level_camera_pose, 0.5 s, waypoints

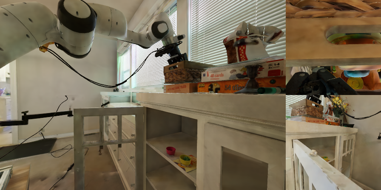R 250 -137 754, 46 85 26, -48 -1 88, 67. Camera 394, 0 3 100, 100 0 0
R563466439546585526452499588067

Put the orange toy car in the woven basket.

R563465439546585526452500588027
